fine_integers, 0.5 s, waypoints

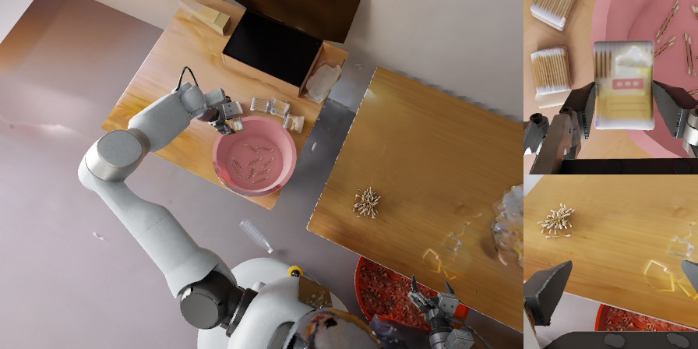R 291 -338 196, 77 21 -60, 27 -96 0, 98. L 499 457 125, 25 -28 -93, -73 -68 1, 52. Camera 109 138 1314, 22 11 -97, 44 -90 -1
29142,-33838,19632,-26809,-3648,-13475,9840,49873,45741,12536,26915,-11759,5181,5187

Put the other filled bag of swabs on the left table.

29142,-33838,19632,-26808,-3648,-13475,9840,51514,53453,11341,28571,-8565,5482,3592
